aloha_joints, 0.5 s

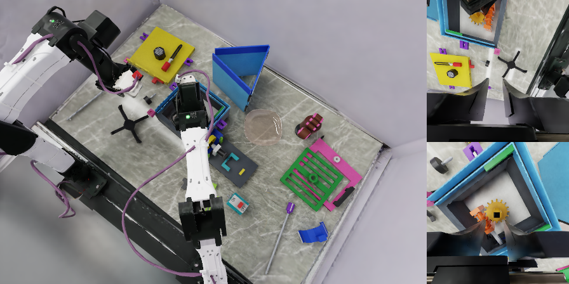R joints 44 134 118 -40 -5 -8, 402 92 89, 33 46 -83, 80 -60 -1, 47. L joints 0 98 101 -88 25 81, 315 267 223, 7 -43 -90, -99 -14 -1, 35. Camera 201 -149 883, 20 15 -97, 58 -81 0
[0.001, 1.702, 1.756, -1.535, 0.435, 1.408, 0.40, 0.763, 2.344, 2.059, -0.696, -0.094, -0.133, 0.54]

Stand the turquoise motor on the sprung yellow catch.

[0.001, 1.702, 1.756, -1.535, 0.435, 1.408, 0.40, 0.761, 2.299, 2.078, -0.725, -0.091, -0.136, 0.55]
